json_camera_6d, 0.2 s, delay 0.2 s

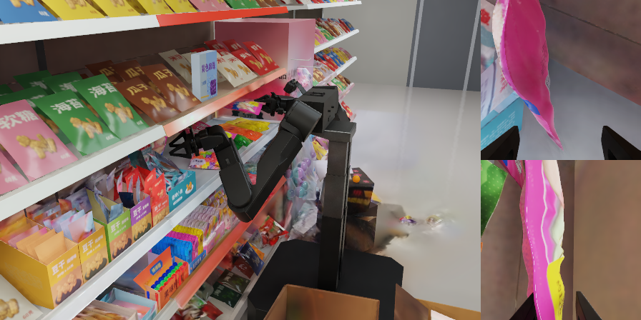R 73 -265 2100, -95 0 -32, 14 -89 -44, 26. L -248 -41 1636, -96 28 1, -15 -53 84, 58. Camera 644, 0 -94 -34
{"right": {"position": [0.073, -0.265, 2.100], "rotation": [0.286, 0.459, -0.841, 0.143, -0.888, -0.436], "gripper": 0.026}, "left": {"position": [-0.248, -0.041, 1.636], "rotation": [-0.243, -0.802, -0.546, -0.149, -0.525, 0.838], "gripper": 0.058}}

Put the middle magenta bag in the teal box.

{"right": {"position": [0.073, -0.265, 2.101], "rotation": [0.286, 0.460, -0.841, 0.143, -0.888, -0.437], "gripper": 0.000}, "left": {"position": [-0.230, -0.048, 1.638], "rotation": [-0.243, -0.828, -0.505, -0.082, -0.502, 0.861], "gripper": 0.060}}
